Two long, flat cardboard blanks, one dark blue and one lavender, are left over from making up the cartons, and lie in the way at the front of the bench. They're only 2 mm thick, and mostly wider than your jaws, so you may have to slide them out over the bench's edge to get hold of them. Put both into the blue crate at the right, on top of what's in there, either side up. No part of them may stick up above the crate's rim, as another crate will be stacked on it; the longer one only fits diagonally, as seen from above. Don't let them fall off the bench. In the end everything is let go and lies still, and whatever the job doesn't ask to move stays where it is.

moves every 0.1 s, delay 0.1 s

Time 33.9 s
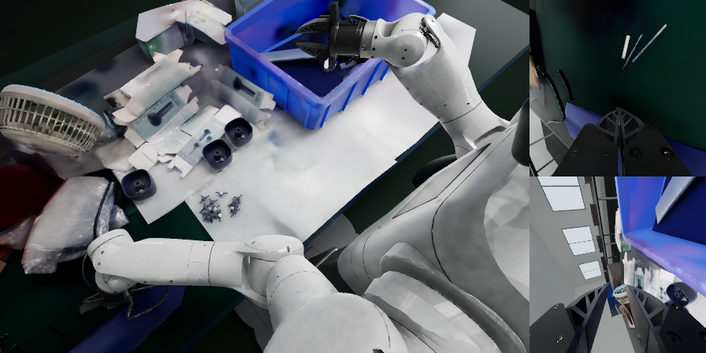C567 R518609396412527538518595473027e626617316 L399685238460584464563554556000e505621256

L502503501
L502503501
L502502501
L502502501
L502502501
L502502501
L502502501
L502502501
L502502501
L513502491502501498500
L524502481504502496500
L519502481502501497500
L520502478501501497500
L526502475502502496500
L520502478501500497500
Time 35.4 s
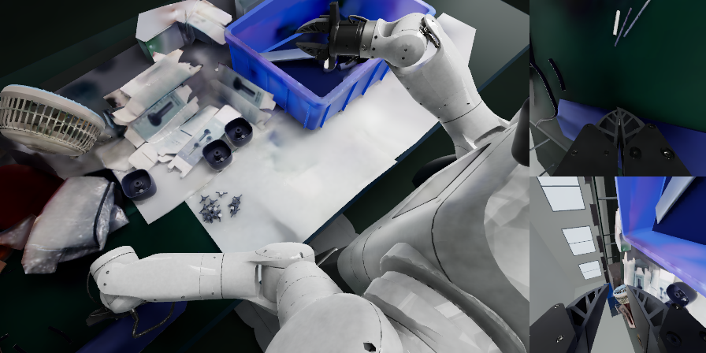C567 R518609396412527538518595473027e626617316 L405685234462588471568548556000e510623254

L500500500500500500500
L500500500500500500500
L500500512504504499500
L500501508504503499500
L498500504
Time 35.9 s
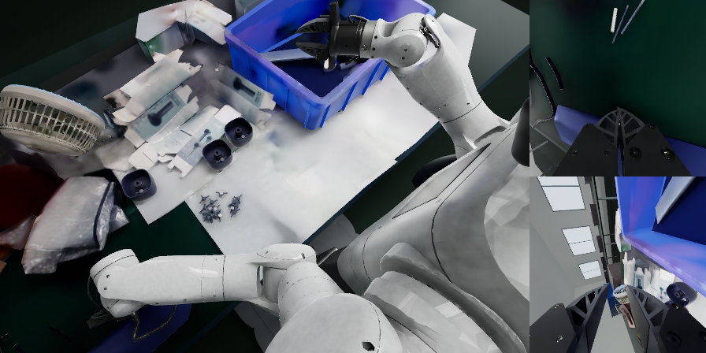C567 R518609396412527538518595473027e626617316 L407685233463589474569545556000e510623253

L498500501
hold
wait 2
L500500492498500499500
L499500485497500499500
L504500482
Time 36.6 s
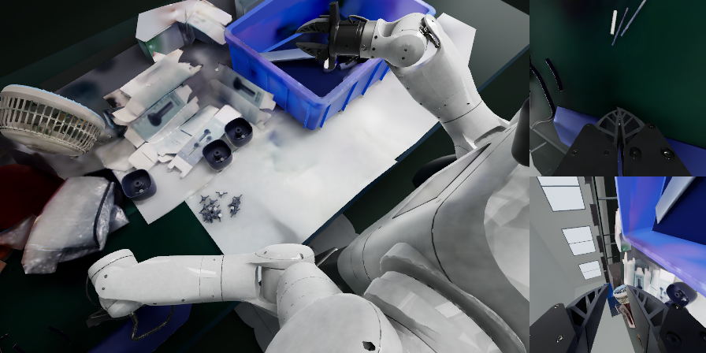C567 R518609396412527538518595473027e626617316 L406685232463589473570546555000e510623252

L511501483500500499500
L517501482501500498500e513505485
L520501480501500498500e515505482
L521501477500501498500
L522501476500500497500
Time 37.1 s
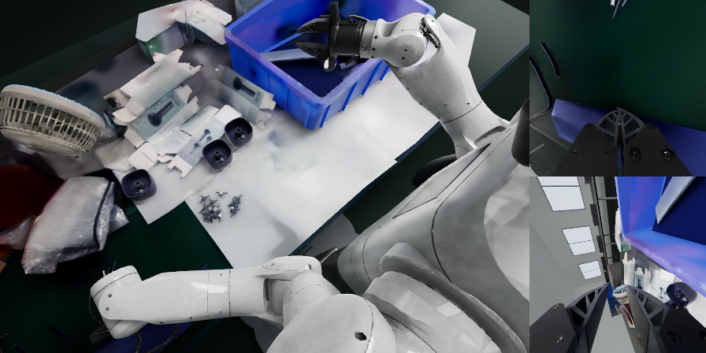C567 R518609396412527538518595473027e626617316 L412685226465590476572543555000e514625247

L523501476
L522501477500500498500
L515501485
L509501489e506502489
L505501495e504501490
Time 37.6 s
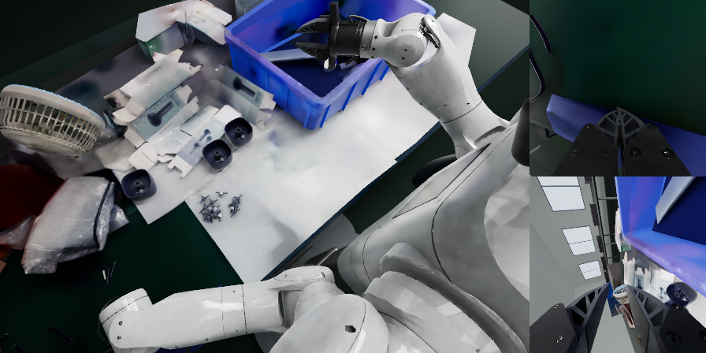C567 R518609396412527538518595473027e626617316 L420685218467592477573540555000e520625243

L505501495
L501499498
L498497501
L497495501499504499500
L497494501500508500500
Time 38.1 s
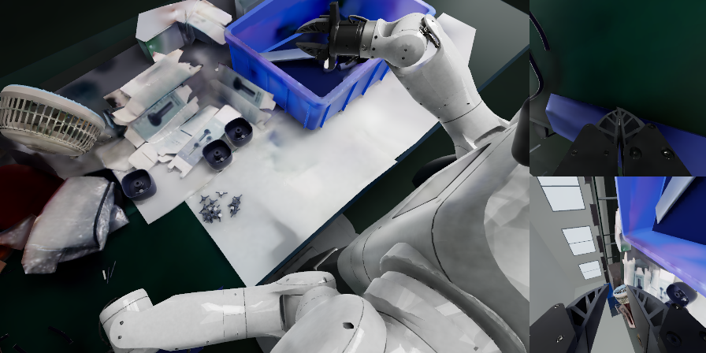C567 R518609396412527538518595473027e626617316 L420685218468592478575539553000e520626240

L498491498500513501500
L499489496499517501500
L499489494498518501500e510501472
L500490494499518501500e510500471
L503492492498519502500
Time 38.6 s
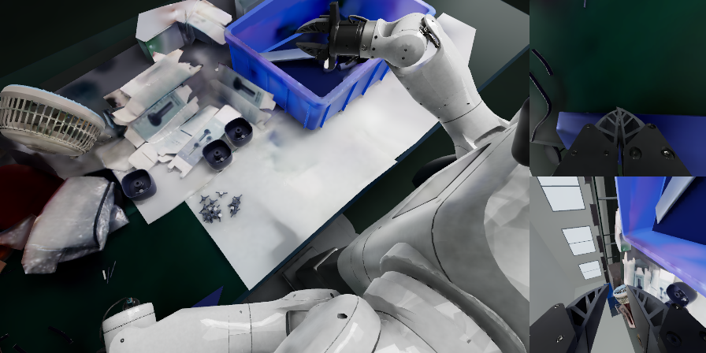C567 R518609396412527538518595473027e626617316 L420681219463592488586539532000e523626232

L505495491498518503500
L506497489499518502500
L506496489499518502500
L505495488498518503500
L506497490498518502500
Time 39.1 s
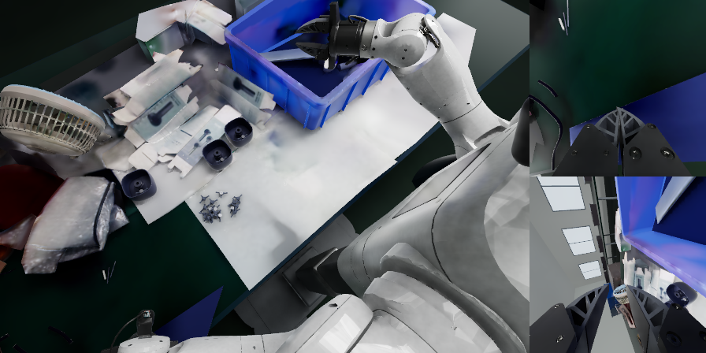C567 R518609396412527538518595473027e626617316 L423680217458591504591542497000e529624219

L506497489498518502500e508491468
L505496490499518502500e507490467
L507498489499517503500
L506498489499516504500
L509499488501510507500
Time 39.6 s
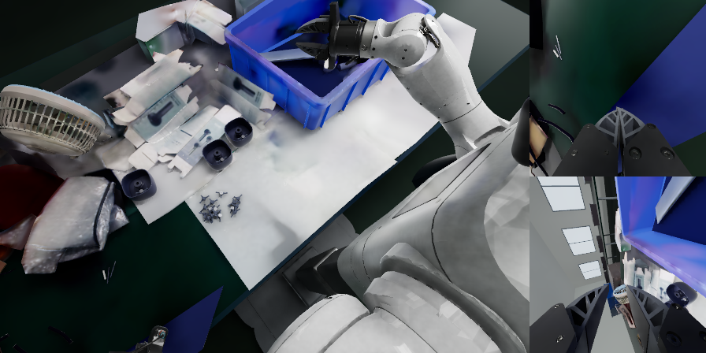C567 R518609396412527538518595473027e626617316 L425679215457589517584546471000e534620208

L509498487503505510500
L513500488504503510500
L512500488504503510500
L513501488504503510500
L513500488504503511500
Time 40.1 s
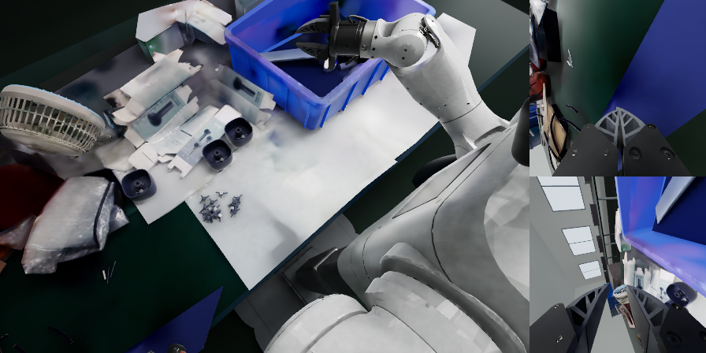C567 R518609396412527538518595473027e626617316 L429678211443577529570563467000e544615204

L513500488504503511500
L513501488504503510500
L512501488505502510500e512485486
L512501488505501510500e511484483
L514503489504501509500
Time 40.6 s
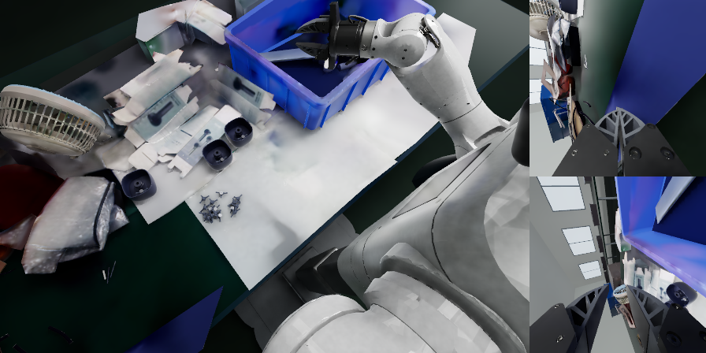C567 R518609396412527538518595473027e626617316 L434677206430560539553580472000e551610202

L512502490504501509500
L512501492505501510500
L511501491505500510500e501491486
L511502491505500509500e498491484
L512502491505501509500
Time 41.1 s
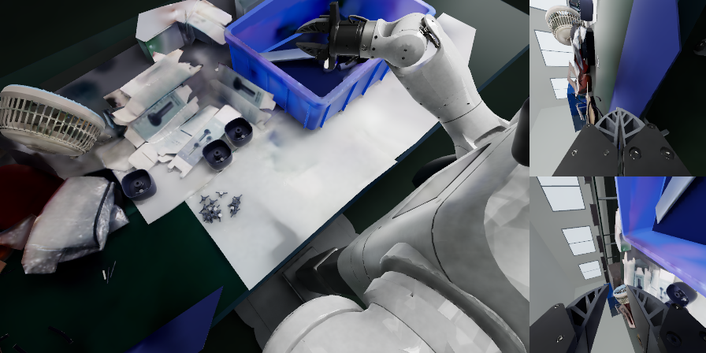C567 R518609396412527538518595473027e626617316 L440677201419539544535592481000e553606197

L511502492505501510500
L510502492505500510500
L507503494505500510528
L506505496505501510528
L502508500505501509520
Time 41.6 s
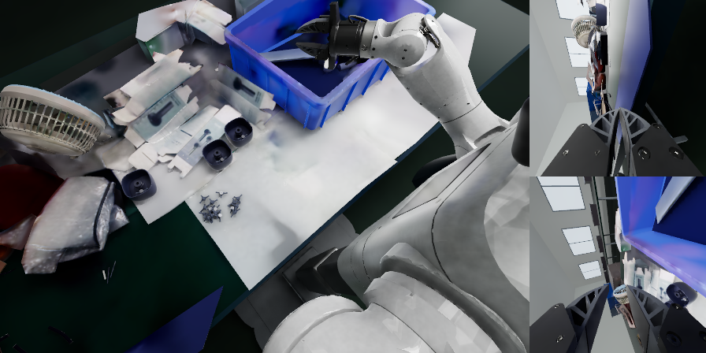C567 R518609396412527538518595473027e626617316 L445678196414519547516598491025e548607194

L498511502504501507500
L497507504503501504500
L497505503502501504500
L498505502502501505500
L497506503502501504500
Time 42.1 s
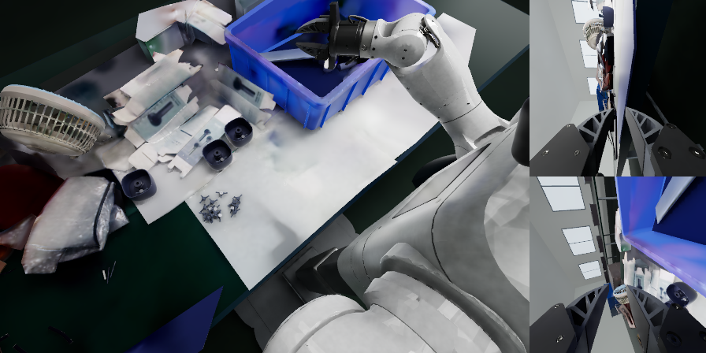C567 R518609396412527538518595473027e626617316 L445682196413508548507600496028e539612193

L497504503502500504500
L497503503
L497503503501501502500
L498503503501501504500
L498503503501501503500
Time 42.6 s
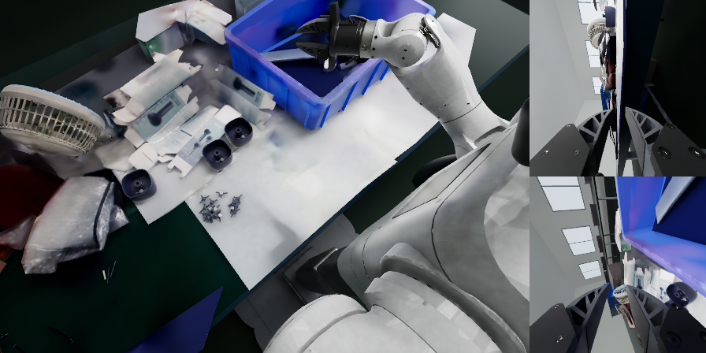C567 R518609396412527538518595473027e626617316 L445684196412502548502600498028e532614194

L497501503
L497499502
L498499502
L499499503
L499498502
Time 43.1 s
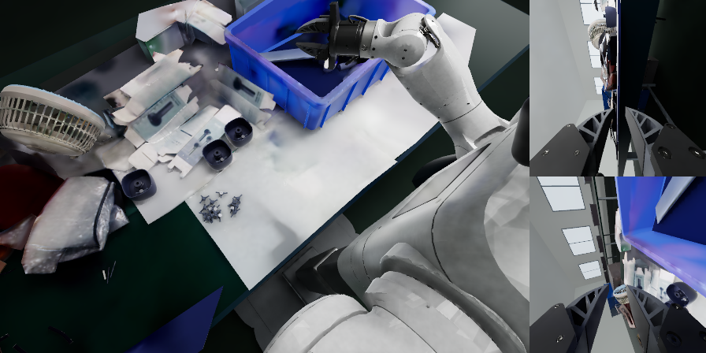C567 R518609396412527538518595473027e626617316 L445685196413502548501600499028e528616194

L499498502
L499499501
hold
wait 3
L494500506
L488500512
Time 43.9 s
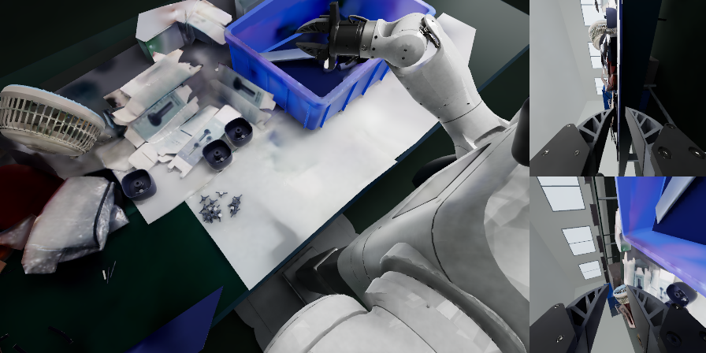C567 R518609396412527538518595473027e626617316 L444685197413502549501600499028e528616195

L484498515
L484499514
L491499508501499501472
L497498502501499501472
L498498500500500501486
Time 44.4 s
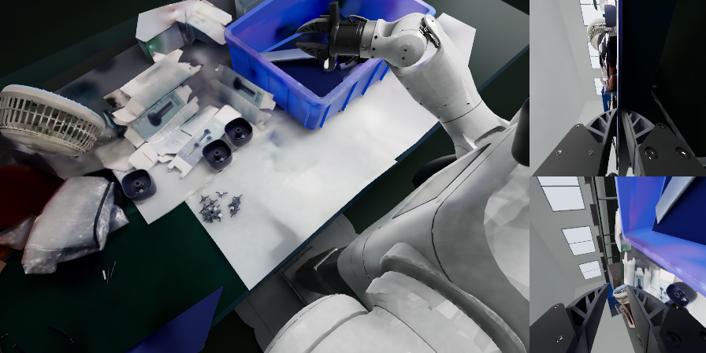C567 R518609396412527538518595473027e626617316 L439685202413501549501600500002e529617196

hold
hold
hold
L499485501
L499470501
L500450501
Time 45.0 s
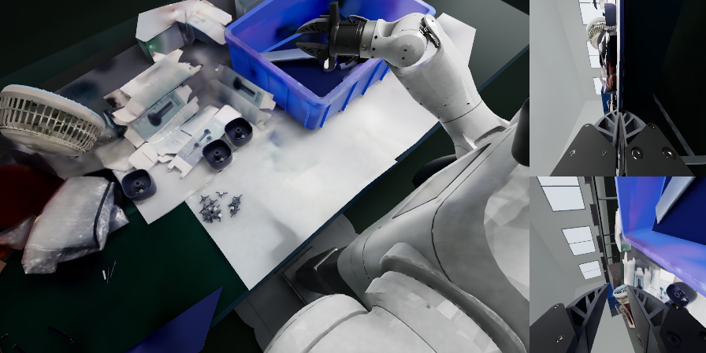C567 R518609396412527538518595473027e626617316 L437679204413500549500600500002e534615196

L505447496
L506467495
L505490496
L503501498
L501500498
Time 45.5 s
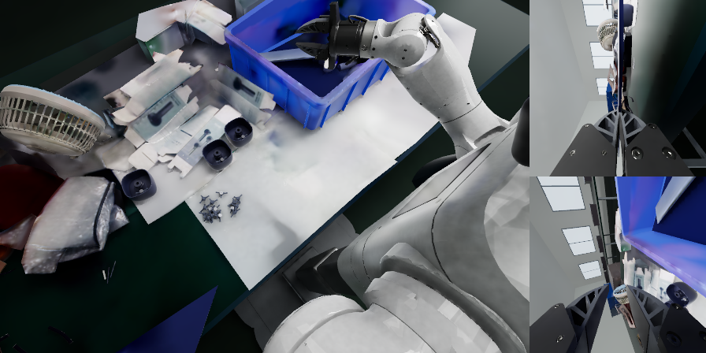C567 R518609396412527538518595473027e626617316 L438666203413500549500600499002e546609195

L501500498
L502500498
L501500498
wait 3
L494497508501502500499e497501499
L479488531503508502499e488503495
L460473565506516504499e474507490
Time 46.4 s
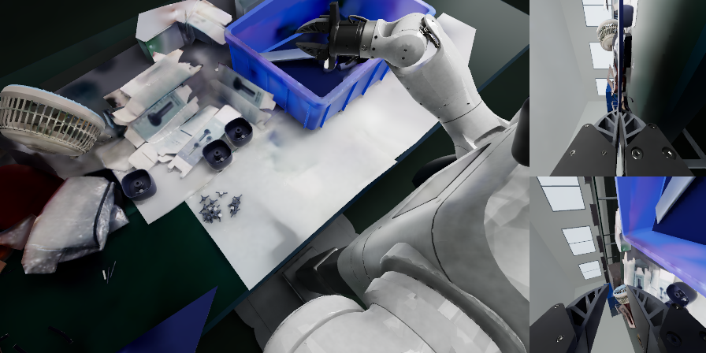C567 R518609396412527538518595473027e626617316 L437665205414500551500600500002e544610195

L450457598509524506499e460509487
L456442624509531507499e448509486
L475431641508537507499e439506486
L504424648506542507499e433501487
L536426642503545506499e430494489
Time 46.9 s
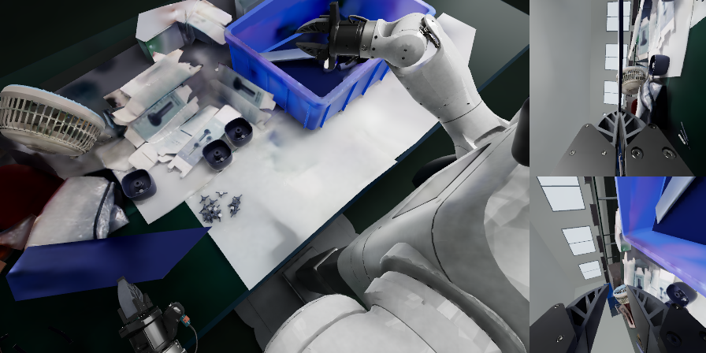C567 R518609396412527538518595473027e626617316 L421637268456484589498599516002e519611188

L566434625499545506499e430488492
L588448600495544506499e434482494
L598464571493541505499e440477497
L595479543491536504499e449475498
L583491522490530503499e459476500
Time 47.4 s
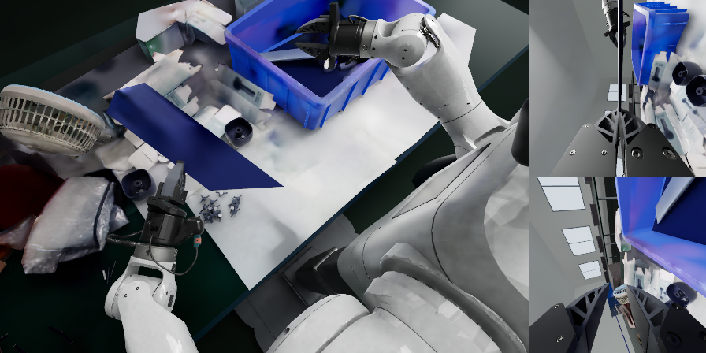C567 R518609396412527538518595473027e626617316 L464614313529492595502600507002e490604185

L563496508492522503499e470480500
L537499501495513503499e482487500
L514500500498505501499e493495500
L503500501
hold
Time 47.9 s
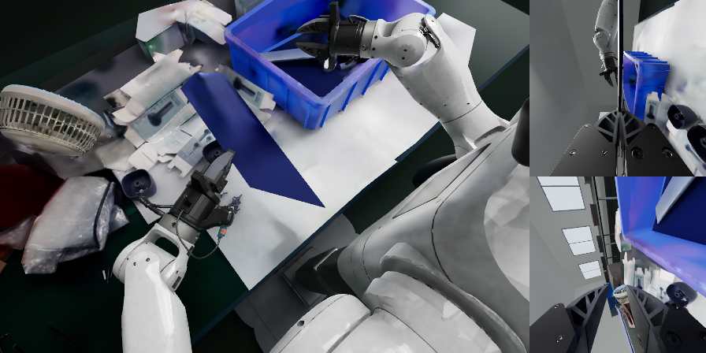C567 R518609396412527538518595473027e626617317 L482613315549501587500600499002e480598185

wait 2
R496500495501498500500e501499501
R486500482505492502500e502499501
R473501462510484504500e503499500
R467507442511478505500e504498499
R467510423510472507500e505498499
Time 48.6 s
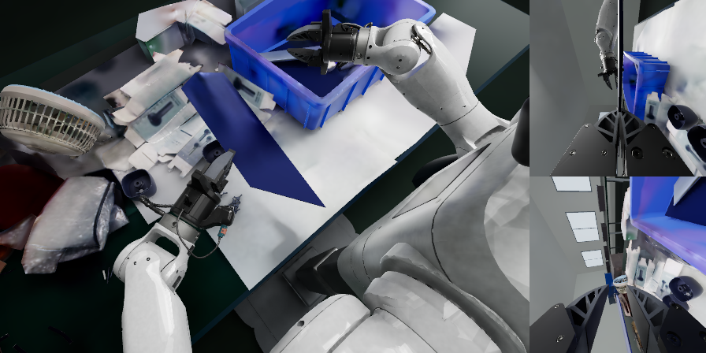C567 R508608382404518522516598489027e627617317 L482613315549501587500600499002e479598185

R473511410508469508500e505497499
R484512407504469508500e505497499
R495511413500471507500e505497499
R502509431498477505500e504498500
R504506458498486503500e503498500
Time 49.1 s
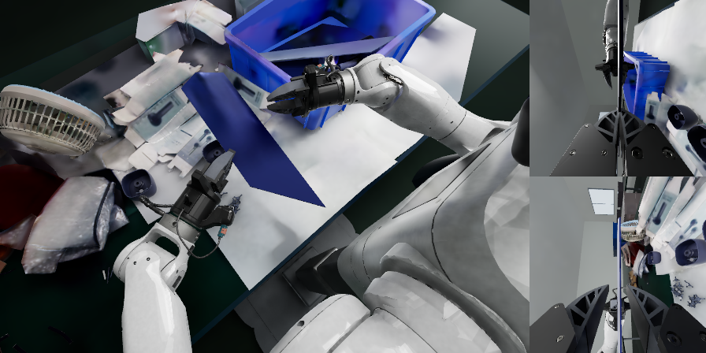C567 R500612338404502471502600502027e629616316 L482613315549501587500600499002e479598185

R502504484499495501500e502499499
R501503497
hold
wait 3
R496501499
R492501497
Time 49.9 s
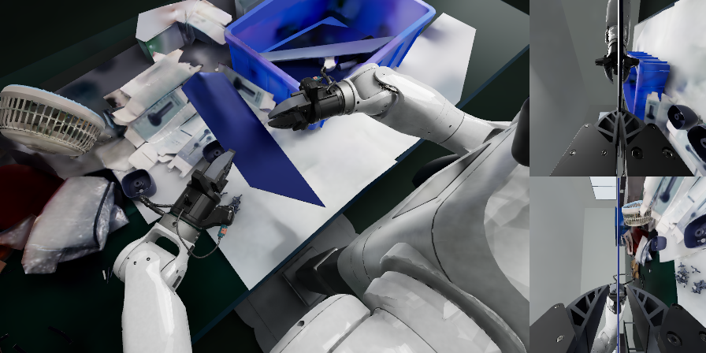C567 R501613333406501466501600501027e629615317 L482613315549501587500600499002e479598185

R491500497e500495513
R492500497e502492517
R494501497
R493500497
R493500498
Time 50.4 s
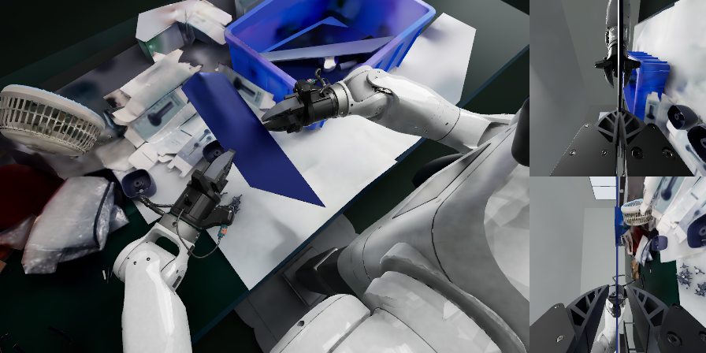C567 R497613332406502466501600501027e629614321 L482613315549501587500600499002e479598185

R494500498e500495510
R495499499e501494512
R497500498
R496500499
R495500499
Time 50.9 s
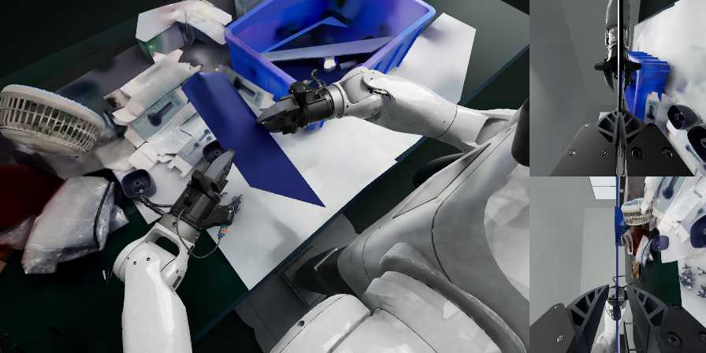C567 R495614331406501466501600501027e628613323 L482613315549501587500600499002e479598185

R495500499
R495500499e499497507
R495500499e499496508
R496500498
R496499499
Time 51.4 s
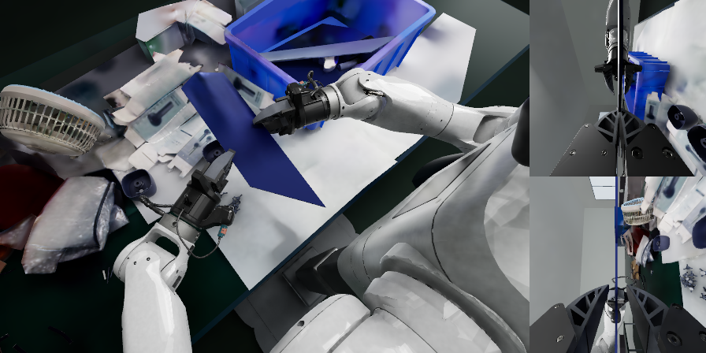C567 R492614330406502466501600501027e627613325 L482613315549501587500600499002e479598185

R496499499
R496499499
R497500500500500500473
R499500500500500500473
R499500500500500500486
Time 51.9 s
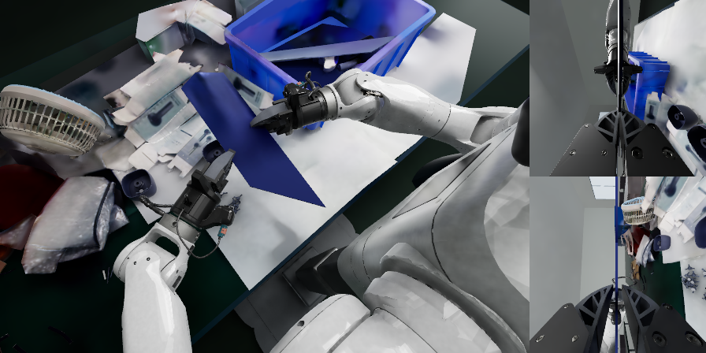C567 R491614330406501466501600501002e626613325 L482614315549501587500600499002e479598185

hold
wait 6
L500499499500500500539
L500499499500500500539
L500501500500500501528
R501498501 L499502500499500501508
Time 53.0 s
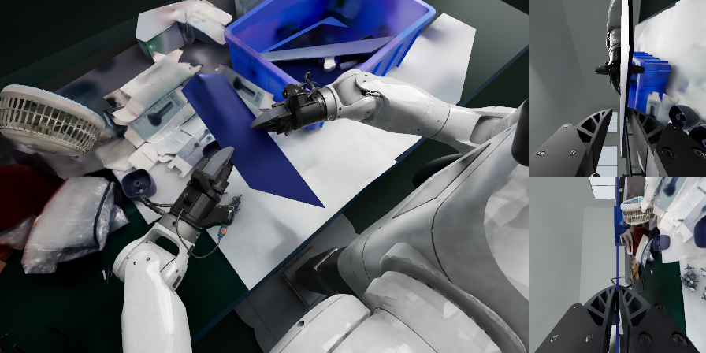C567 R491614330406502466502600501002e626614325 L482613315549500587500600500035e479598185

R501498501 L499502500
hold
hold
L497500495500500500511
L494500491500500500511
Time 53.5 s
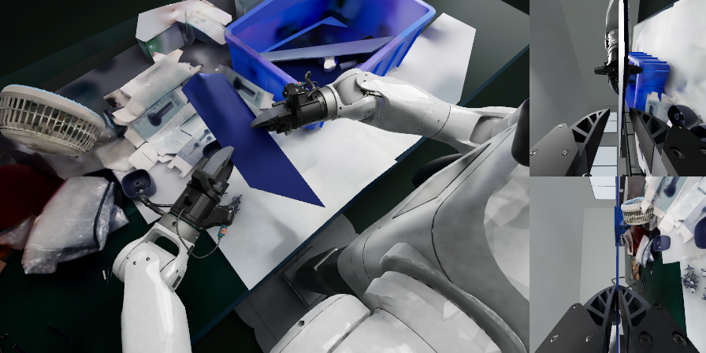C567 R491614330406502466501600501002e626613325 L482613315549500587499600500044e478596184

L494502489499500500506e488479492
L495503491e484475492
L498505492
L497504494
L497502494e491484497
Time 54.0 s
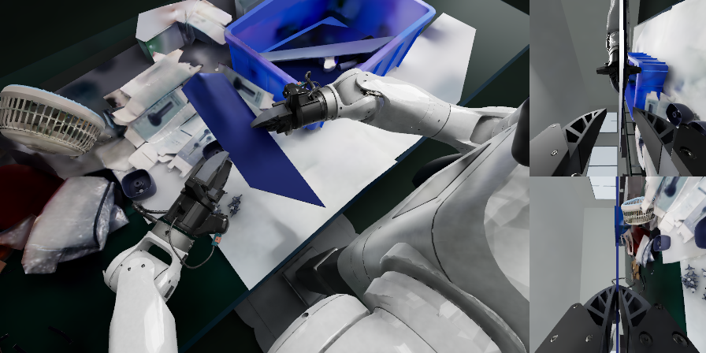C567 R491614330406501466501600501002e626613325 L480613311549501587499600499050e475590182

L497502494e488481497
L498504494
L498503495
L499502497
L500502499e495493500
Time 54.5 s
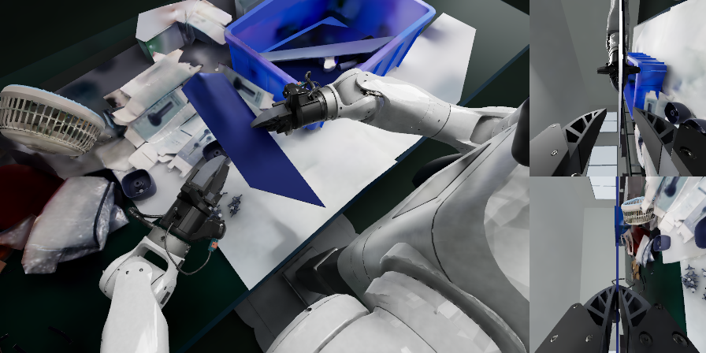C567 R491614330406501466501600501002e626613325 L478613309549501587499600499050e472585181

Le495493501
hold
hold
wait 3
R498501514502504499499e500500501
R496502553506516495499e500499503
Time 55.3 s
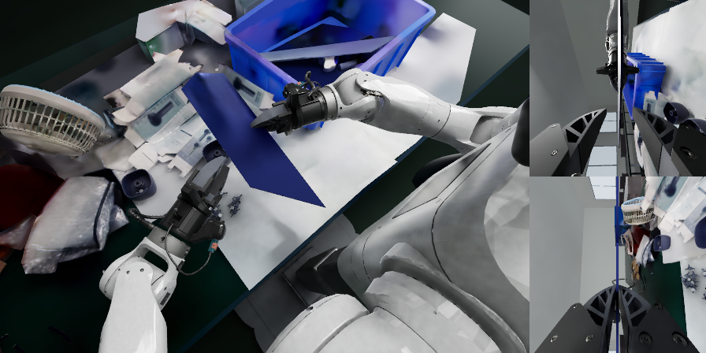C567 R491614332405502468502600501002e626613326 L478613309549501587499600499050e471583181

R501502602509530491499e500497505
R516494639509540490499e500496507
R539486656506546489499e500495508
R562478652502547491499e500495508
R574474629499543494499e501495507
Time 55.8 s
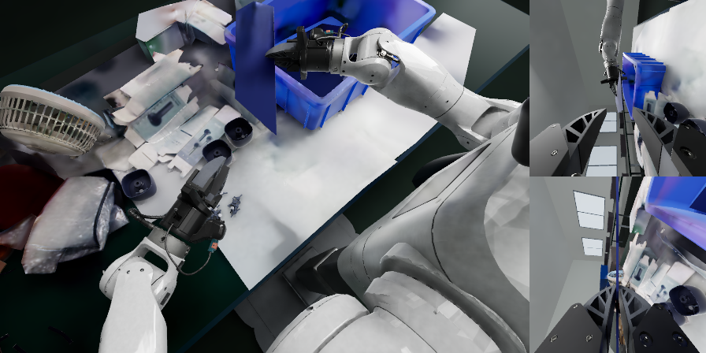C567 R506611399411521539524597502002e626612328 L478613309549501587499600499050e471583181

R570478596497534497499e500496506
R547484555498520500499e500498503
R520493521499508500499e500499501
R504499505
hold
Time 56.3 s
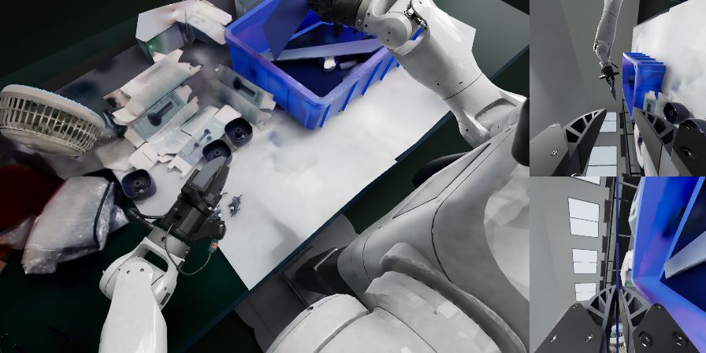C567 R526604425429525565525596491002e627611330 L478613309549501587499600499050e471583181

hold
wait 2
R503504506500502500499e498502499
R511510519499508499499e492505499
R521520535497516498499e484509499
R530530545495522497499e476511500
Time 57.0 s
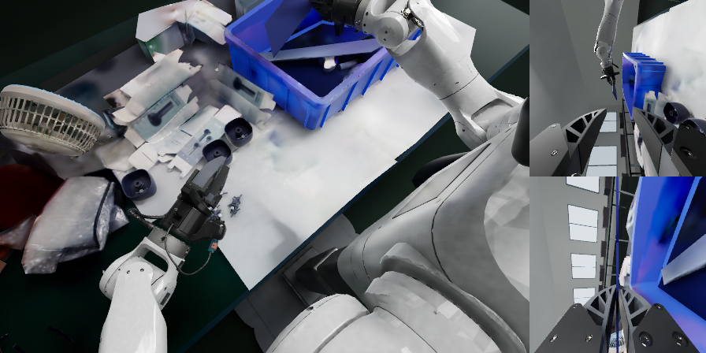C567 R531608433438527573526596486002e622612330 L478613309549501587499600499050e471583181

R536540548494525497499e469513500
R537548545492528496499e463513500
R535554536490529495499e458511501
R528554524490527495499e454509501
R520553513490525494499e453506500
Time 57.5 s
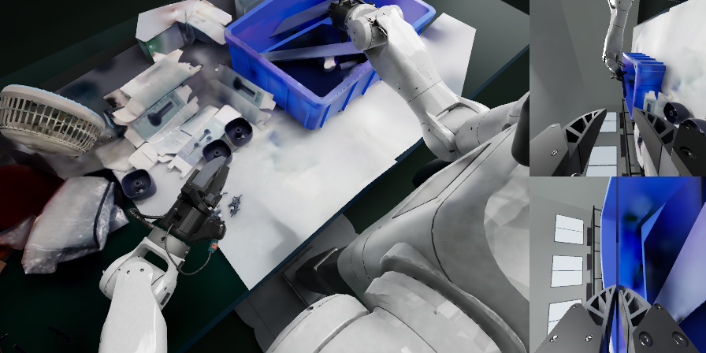C567 R552632454484542589521590461002e605617331 L478613309549501587499600499050e471583181

R510549502491523494499e453502500
R499541494492519494499e456499500
R491533489493515494499e460497500
R488522488496511495499e467496499
R488515489497507497499e475496498
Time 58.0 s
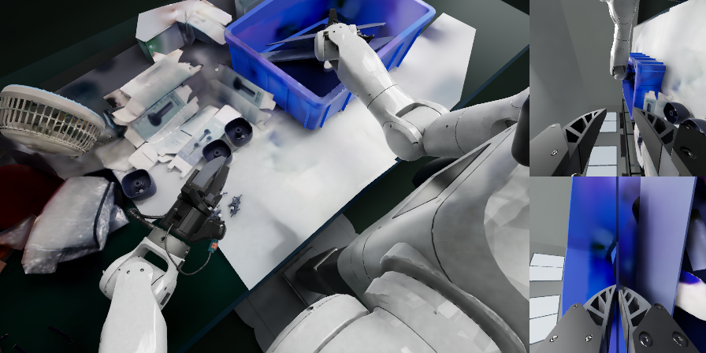C567 R554650453520552583515582445002e585618331 L478613309549501587499600499050e471583181

R491509492498504498499e485497499
R496503497e494498500
R498501499
hold
hold
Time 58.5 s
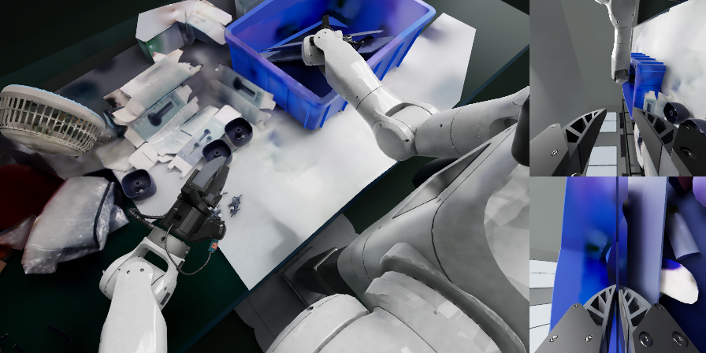C567 R552652451524553582514581443002e580617331 L478613309549501587499600499050e471583181

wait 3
R500505500
R500509500
R500510499
R500506500500501500527
R500502500500501500527
R500500500500500500519
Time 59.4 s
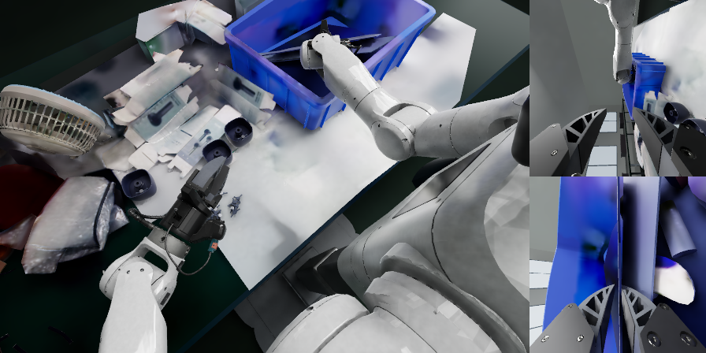C567 R552655451524553581514581443017e579617330 L478613309549501587499600499050e471583181

hold
hold
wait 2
R499497495
R497494490
R495492488
